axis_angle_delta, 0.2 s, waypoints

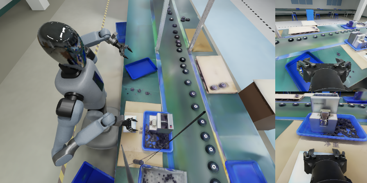R 366 -169 7, 73 4 -69, 6 -100 0, 76. L 295 453 261, 76 -31 -57, -37 -93 2, 103. Camera 373 -483 1066, -1 54 -84, 100 1 0

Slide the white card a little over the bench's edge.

right position: -0.4 -0.1 -0.3; rotation: -0.42 0.91 0.05 0.6
